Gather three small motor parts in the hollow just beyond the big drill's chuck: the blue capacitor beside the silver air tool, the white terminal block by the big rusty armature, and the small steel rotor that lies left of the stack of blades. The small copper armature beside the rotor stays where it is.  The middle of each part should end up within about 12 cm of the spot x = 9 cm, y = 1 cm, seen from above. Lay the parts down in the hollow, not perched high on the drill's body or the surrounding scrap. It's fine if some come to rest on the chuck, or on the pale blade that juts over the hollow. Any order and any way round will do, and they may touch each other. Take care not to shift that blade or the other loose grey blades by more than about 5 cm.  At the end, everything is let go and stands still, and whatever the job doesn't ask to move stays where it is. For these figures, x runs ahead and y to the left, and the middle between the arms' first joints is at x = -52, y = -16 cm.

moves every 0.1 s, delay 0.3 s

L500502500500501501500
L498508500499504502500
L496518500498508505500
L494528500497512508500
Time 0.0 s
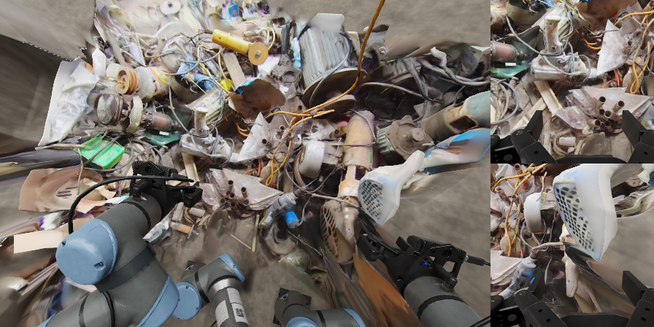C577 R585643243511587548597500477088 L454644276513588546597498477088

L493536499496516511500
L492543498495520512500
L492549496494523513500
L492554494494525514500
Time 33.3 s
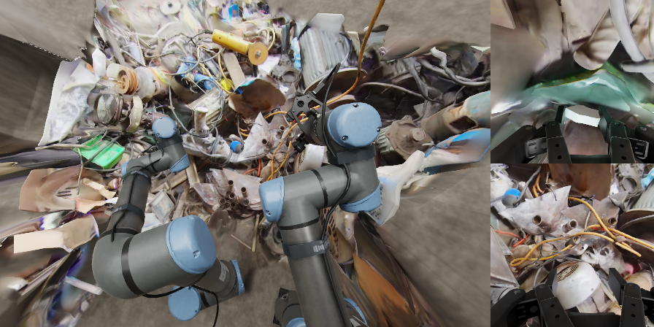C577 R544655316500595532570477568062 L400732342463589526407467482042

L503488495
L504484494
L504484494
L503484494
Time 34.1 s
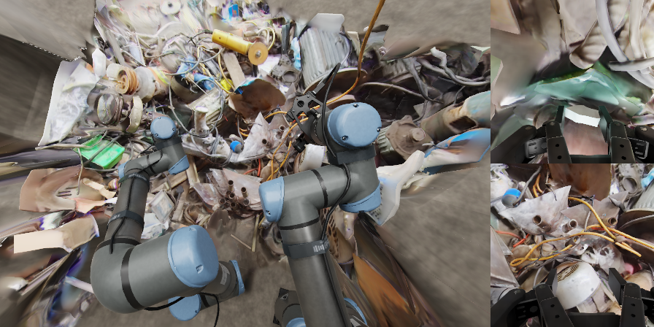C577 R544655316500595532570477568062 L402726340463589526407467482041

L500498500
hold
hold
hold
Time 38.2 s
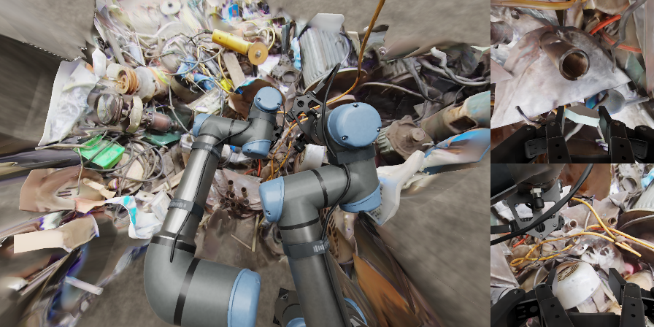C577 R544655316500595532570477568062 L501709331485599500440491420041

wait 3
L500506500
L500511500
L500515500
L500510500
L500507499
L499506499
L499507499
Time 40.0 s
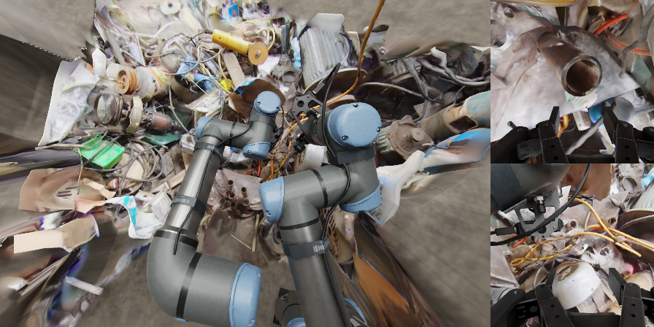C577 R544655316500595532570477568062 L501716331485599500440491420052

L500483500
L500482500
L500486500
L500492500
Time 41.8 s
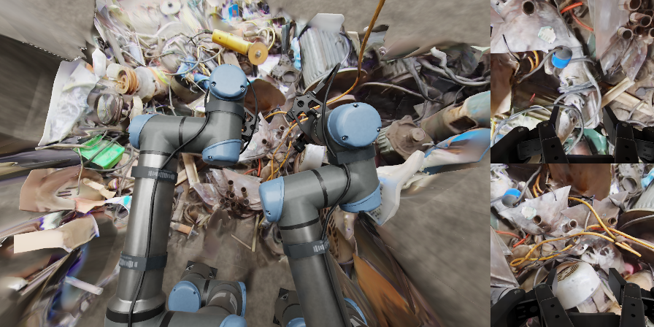C577 R544655316500595532570477568062 L476667319486599504455497411052

hold
hold
hold
hold
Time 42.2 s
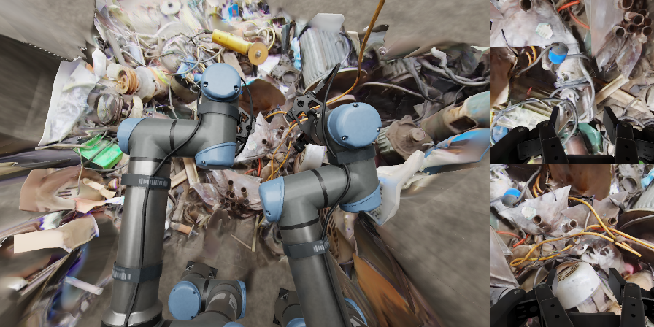C577 R544655316500595532570477568062 L474664317486599504456498410052

hold
hold
hold
hold
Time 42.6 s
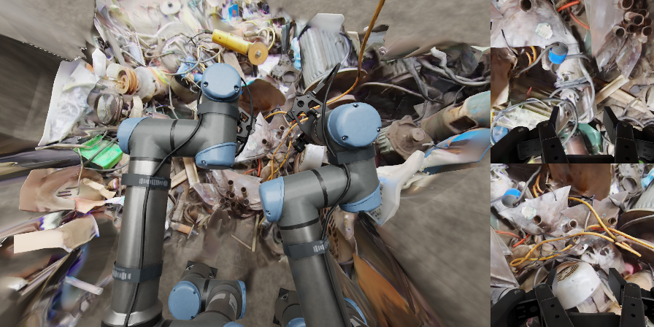C577 R544655316500595532570477568062 L475664317486599504456498410052

hold
hold
hold
hold
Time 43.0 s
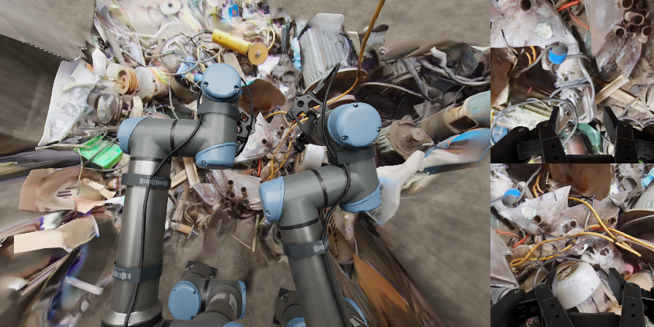C577 R544655316500595532570477568062 L474664317486599504456497410052

done
